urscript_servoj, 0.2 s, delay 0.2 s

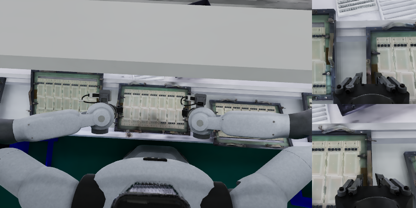R joints 25 39 -91 131 134 4 63, 344 -153 68, 35 -1 -94, 0 -100 1, 29. L joints -9 -24 74 -132 -126 10 -69, 341 200 65, 34 0 -94, 1 -100 1, 29. Camera 123 -2 1022, 25 1 -97, 5 -100 0
servoj([0.4403, 0.6770, -1.5806, 2.2856, 2.3470, 0.0630, 1.1064]) # right
rq_move(172) # right
servoj([-0.1501, -0.4246, 1.2891, -2.2971, -2.2050, 0.1692, -1.1967]) # left
rq_move(174) # left

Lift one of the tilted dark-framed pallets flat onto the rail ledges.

servoj([0.4984, 0.6491, -1.5438, 2.3243, 2.4233, 0.0205, 1.1329]) # right
rq_move(171) # right
servoj([-0.1987, -0.3945, 1.2564, -2.3358, -2.2768, 0.2086, -1.2304]) # left
rq_move(170) # left
